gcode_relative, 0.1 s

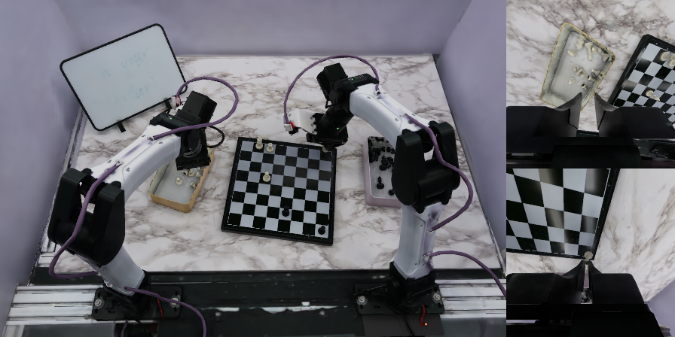R 389 -171 67, 5 24 -97, 100 4 6, 10. L 321 181 93, 41 7 -91, 17 -99 0, 28. Camera -169 45 953, 48 -1 -88, -2 -100 1

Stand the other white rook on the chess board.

T1 G91 G1 X0.0 Y0.0 Z0.0 A0.0 B0.0 C0.0 S0.0
